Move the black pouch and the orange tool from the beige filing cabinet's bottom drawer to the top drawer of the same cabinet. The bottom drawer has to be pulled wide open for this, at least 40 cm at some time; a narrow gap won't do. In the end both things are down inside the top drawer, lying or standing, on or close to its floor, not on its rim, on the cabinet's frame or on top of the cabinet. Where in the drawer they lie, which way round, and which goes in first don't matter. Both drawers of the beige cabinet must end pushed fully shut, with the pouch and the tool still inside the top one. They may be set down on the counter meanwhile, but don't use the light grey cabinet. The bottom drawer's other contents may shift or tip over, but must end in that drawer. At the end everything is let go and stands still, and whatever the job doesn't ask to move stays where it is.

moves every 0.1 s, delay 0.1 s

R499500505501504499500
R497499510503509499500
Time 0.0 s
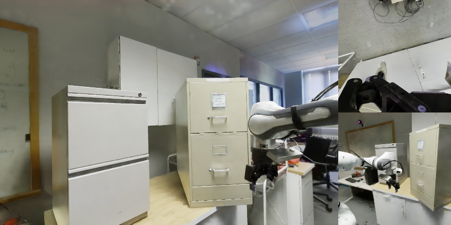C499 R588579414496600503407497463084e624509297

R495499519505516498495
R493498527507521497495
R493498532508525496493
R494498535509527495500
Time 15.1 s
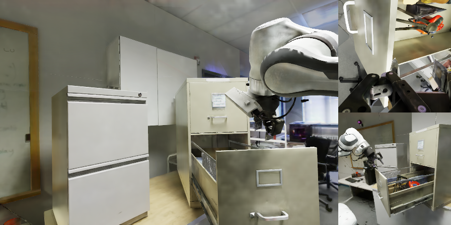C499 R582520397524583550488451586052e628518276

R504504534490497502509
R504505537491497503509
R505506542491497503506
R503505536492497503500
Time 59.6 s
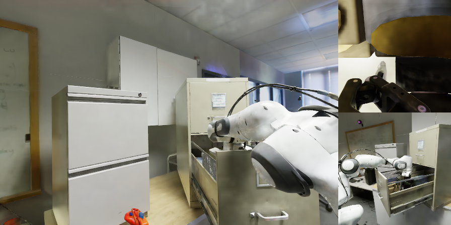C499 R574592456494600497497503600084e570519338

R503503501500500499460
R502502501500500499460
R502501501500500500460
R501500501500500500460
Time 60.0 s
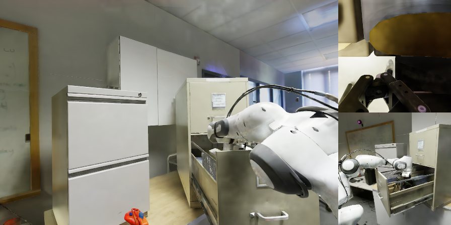C499 R575593456495600497496503600056e569519338

R501500500500500500460
R501501500500500500460
R500501500500500500460
R500501500500500500460
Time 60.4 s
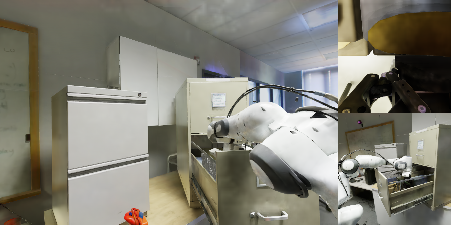C499 R575593456495600497496502600053e569519338

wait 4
R501494500
R502487500
R503478500
R503469500
R503461499
R502456497
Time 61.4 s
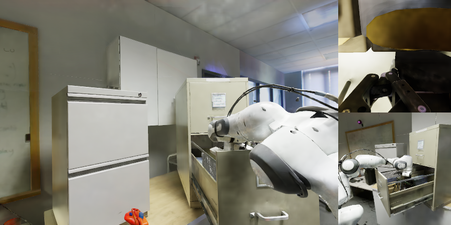C499 R576590458495600499497501600053e569519338

R501464495
R501472494
R501480492
R502484492497500499490
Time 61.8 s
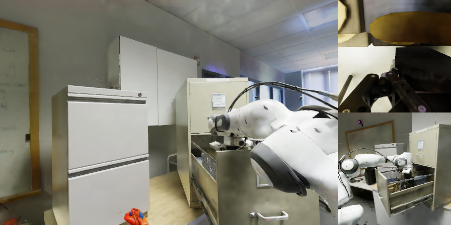C499 R576584458494600500496500600053e570519339

R502485492497500499490
R502485492497500499490
R501486493
R500490495
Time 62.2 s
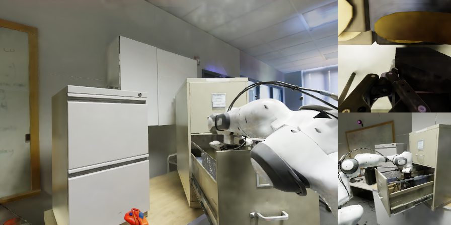C499 R576583457495600498495502600053e570519339

R499494497
R499499498
R498501499
R498503499
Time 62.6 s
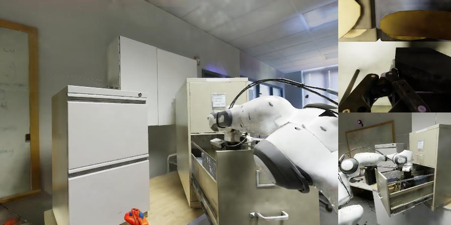C499 R577580456495600497496503600053e572518339

R497503499
R498503500
R499503500
R500503500
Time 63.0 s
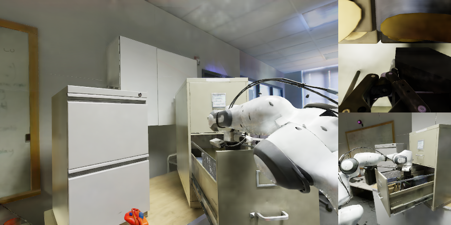C499 R576580456495600497496503600053e572517339

R501502501
R501502501
R501502501
R503488501501500499490
R504474501502499498490
R504450500504498497490
R501430497505496497490
R492418493506495497490
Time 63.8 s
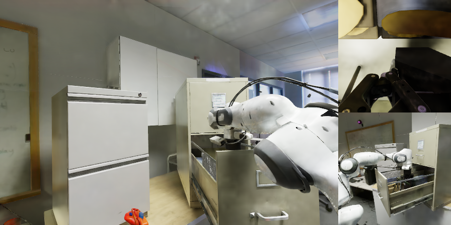C499 R577574457498600499495501600053e573517338

R484414490507494497490
R471417487507494498490
R462422484507493498490
R451430481507493498490
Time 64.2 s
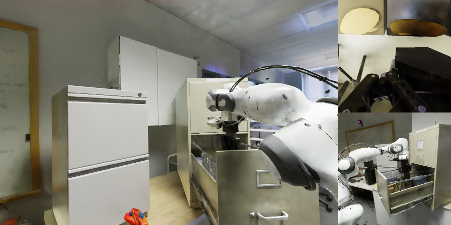C499 R573551454501600506490494599053e574515336

R445436479508493498490
R447448479507493498490
R451458480506494499490
R456466482505495499490
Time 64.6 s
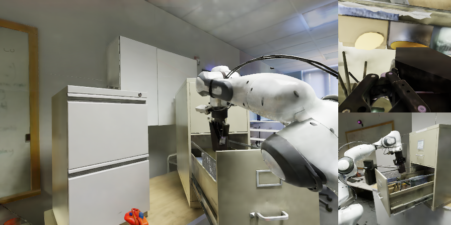C499 R557534449501599513483487598053e574515334

R467476487503496499490
R465481486503496499490
R459486486502495499490
R452487484502495499490
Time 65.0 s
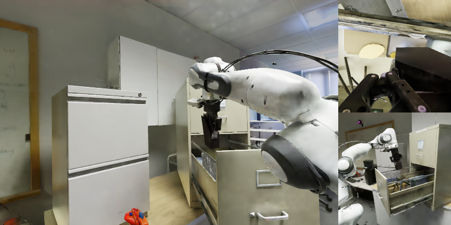C499 R547527445501598517479483596053e573515332

R458489486502496499490
R456494485502496499490
R454499485501496500490
R448503482501495501490
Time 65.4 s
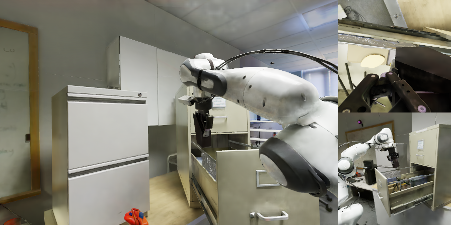C499 R536525441502598519476482595053e571516332

R455503485501496501490
R455507485500496501490
R454511485500495501490
R450515484499495501490
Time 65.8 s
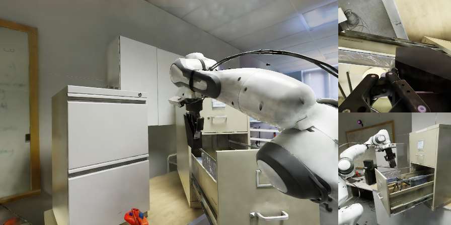C499 R526526437501598519473482595053e569517331

R457513487500496501490
R456515488500496501490
R455517488500496502490
R450519488500496502490
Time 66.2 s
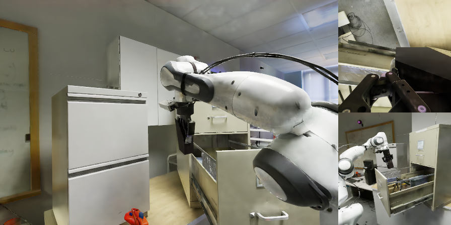C499 R516531432501598518470483594053e565519329

R457517491501496502490
R455518492501496502490
R453519491501496503490
R449521490500496503490
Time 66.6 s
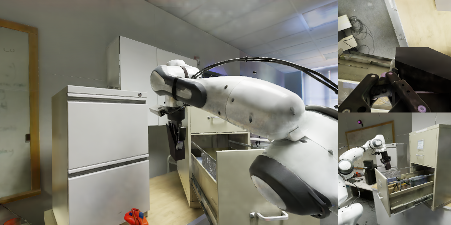C499 R504536427500599516467485593053e562521328

R457518492501497503490
R456518492501496503490
R454519492501496503490
R449521490500496503490
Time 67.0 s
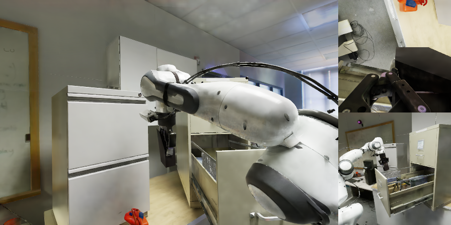C499 R495541424499599515465485593053e559523327

R456518493501497503490
R455519494501497502490
R454520495501496502490
R450523493500496502490
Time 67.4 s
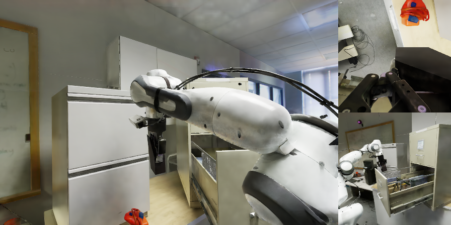C499 R485547419498599514463486592053e556526326

R457520497501496502490
R457523497501497502490
R456526497501497502490
R453530495500496502490
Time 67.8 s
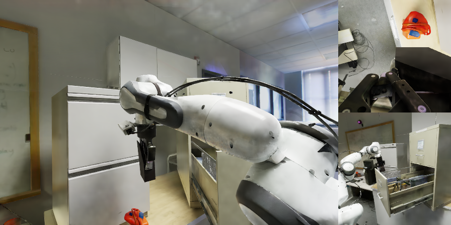C499 R475552416497599513460487591053e553529328

R459526498500497502490
R460530499500497502490
R461533500499497502490
R459538499499496502490
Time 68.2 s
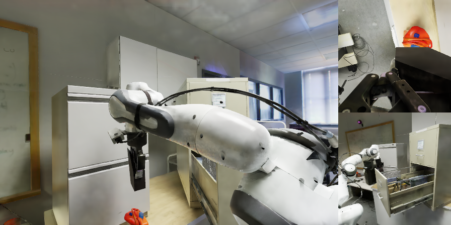C499 R464560412496599511458488590053e549533329

R464533500499497502490
R465537501499497502490
R466540501499497502490
R465545501498497502490
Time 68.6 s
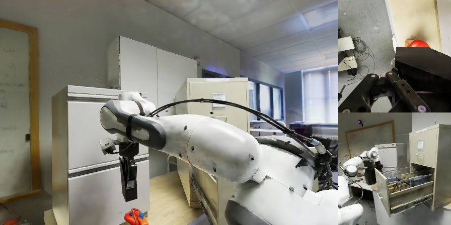C499 R458568410496600509456490589053e546537330

R470540502499498501490
R472543504498498501490
R474545505498498501490
R473550505497498502490
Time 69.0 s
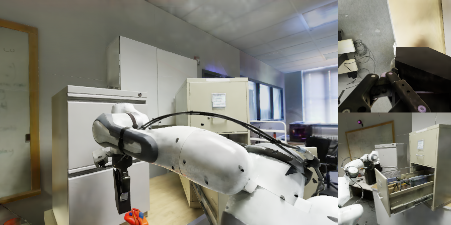C499 R451580409496600506454493589053e543542331

R476543505498498502490
R478546505497498501490
R479548505497498501490
R478553506497498501490
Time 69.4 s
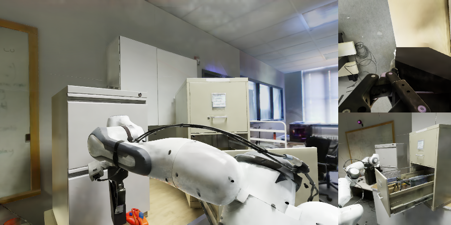C499 R447591408497600503453496588053e541546332

R480546507498498502490
R480548507497497502490
R480549506497497502490
R480552506496497502490
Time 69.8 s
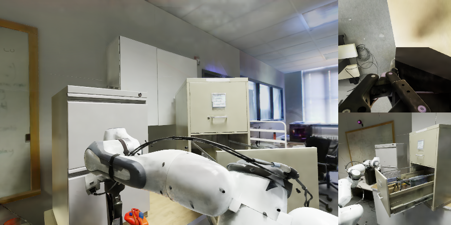C499 R444602408497600500453498588053e539550333

R481551507497497501490
R482548507497497501490
R485537508498497502490
R486531507499498502490
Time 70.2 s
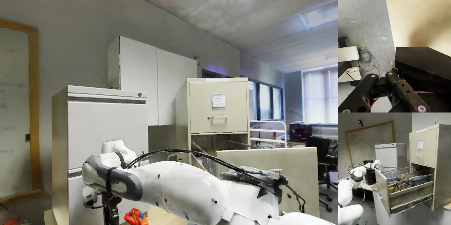C499 R441615408498600497452502588053e537556336

R488528506499498502490
R488527505499498502490
R489527506499498503490
R490526506499498503490
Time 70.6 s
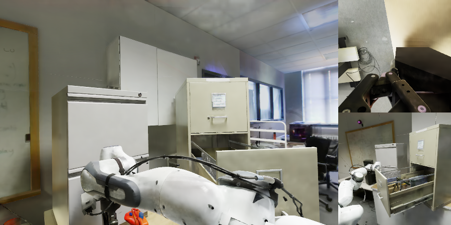C499 R440619408499600496452503588053e536558337

R492522506499498503490
R493522506499498502490
R494522506499498502490
R494523506499498502490
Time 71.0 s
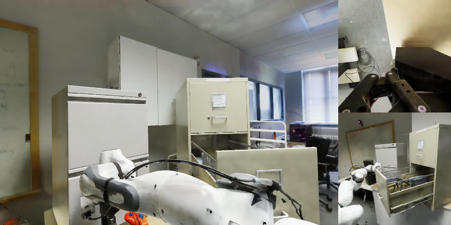C499 R440621408499600497452502588053e535560337

R494524506499498503490
R494521506499498503490
R495519506499498503490
R495516505499498503490
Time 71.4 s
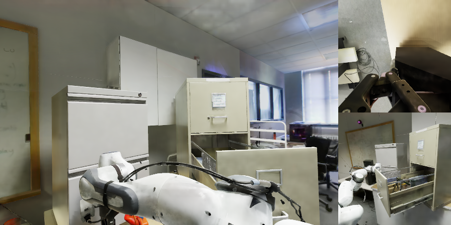C499 R439624408499600497452502588053e535560337

R495515505499498503490
R495514504499498503490
R496514504499498502490
R497513504
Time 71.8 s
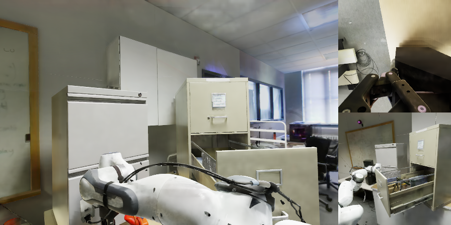C499 R439625409497600496452502588053e535561337

R499509504
R499504503
R500500503
R500501502
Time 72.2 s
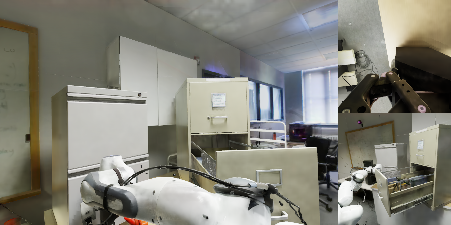C499 R438627409497600495451502587053e535562338

R500501502
hold
hold
R500501501501500500530
R500501501500500500530
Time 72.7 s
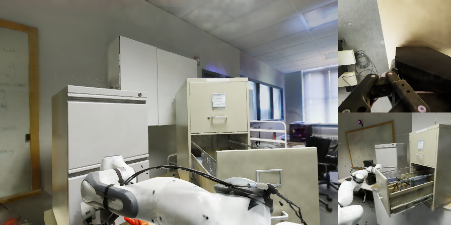C499 R438627409496600495450502587053e535562338

R500501500500500500530
R500500499500500500522
R500499498500500500514
R499498498500500500506
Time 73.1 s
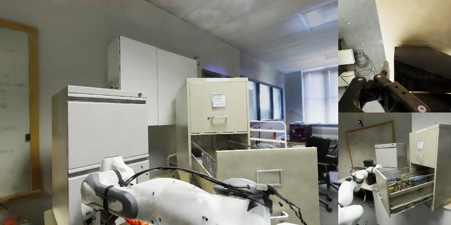C499 R438628410497600496450502587080e534563338

R500497498
R500497498
R500498498
R500498498
R500498498
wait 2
R503486499
R504473498
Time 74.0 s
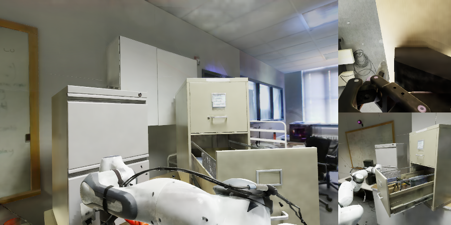C499 R438628410497600497450501587083e535562337

R508457496
R513446493
R520442490501501498500
R526442488503502496500
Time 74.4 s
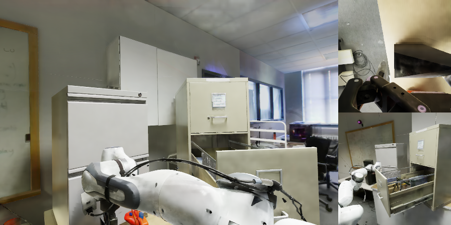C499 R438617410494600497450499587083e536558337

R537443483506504494500
R546445477508505493500
R553445472510506493500
R558446469510507493500
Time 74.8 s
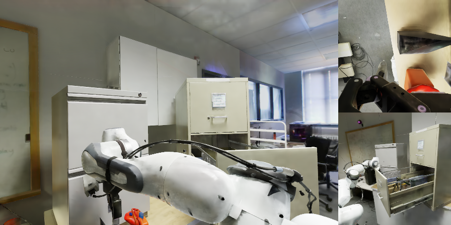C499 R445597408497600507451493587083e539549328

R561449468510507494500
R562452470510507495500
R564456471510506496500
R564459472511505496500
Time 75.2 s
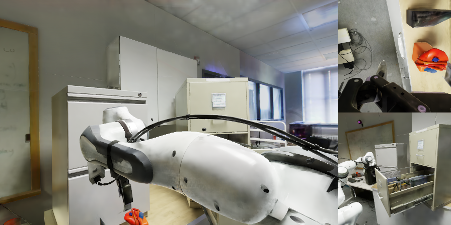C499 R460578399503598520455484588083e545538308

R565463471511504496484
R565466471511503496484
R560474475510501496470
R554481479509500496479
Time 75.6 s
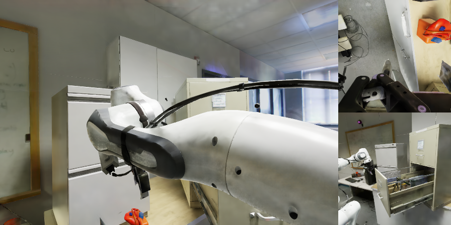C499 R477563389507595531457475587067e556532290

R550485484509499496486
R539492492507499496495
R539492493508499495483
R541490493508498495483
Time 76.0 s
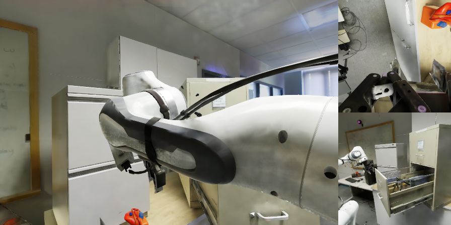C499 R488556382508593537456470585048e565530278

R546487490509498494486
R539489492508498495495
R539489490508498495483
R542488490508498494483
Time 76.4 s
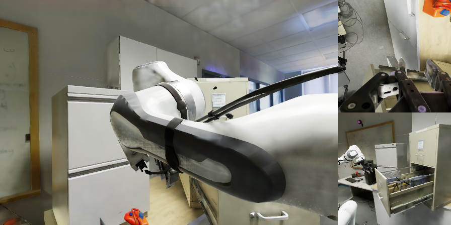C499 R498551378510590543455466582031e571533270

R547486489509497494486
R540489492507498495495
R542490493507498495485
R546490495507499494485
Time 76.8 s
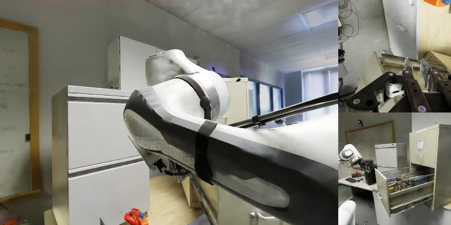C499 R507546373511587549452462579014e577536262

R552489496507499493488
R543492498506499494500
R546496502505499494500
R549499508504500493500
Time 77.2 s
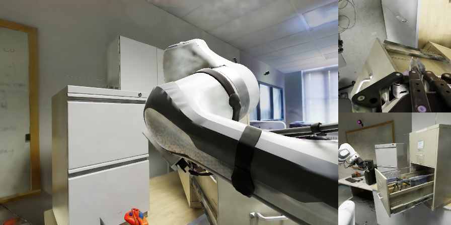C499 R518542370512584553450459576000e581540256

R555499513504501493500
R546500513503500494500
R546501514503500494500
R548502515503500494500
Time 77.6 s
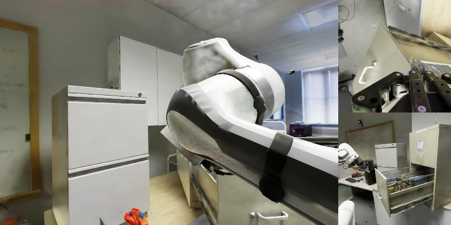C499 R531541372516582555449459576000e585544252

R544502515502500494500
R545502515502500494500
R545502515502500494500
R545502516503500494500
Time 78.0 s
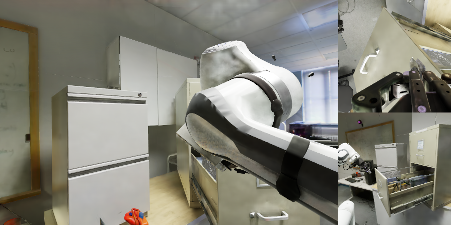C499 R542541375519580556449459576000e586546250

R544502517503500494500
R533503520502499495500
R523503523502498495500
R514503527502498496500
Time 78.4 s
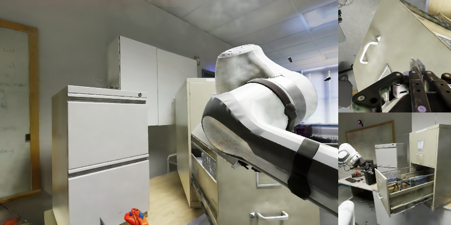C499 R551541379520579558448458575000e587547249

R510502531501497496500
R508502540501497496500
R506502547501496496500
R504503554500496496500
